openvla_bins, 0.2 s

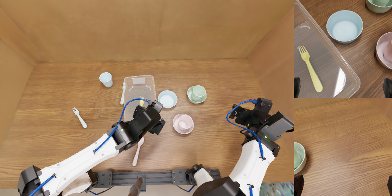R 453 52 638, 27 -45 85, 95 28 -14, 91. L 27 79 646, 36 -24 90, 84 50 -20, 92. Camera 814, -1 -43 -90

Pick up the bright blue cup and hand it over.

128 128 128 128 128 128 251 88 120 133 136 129 120 252
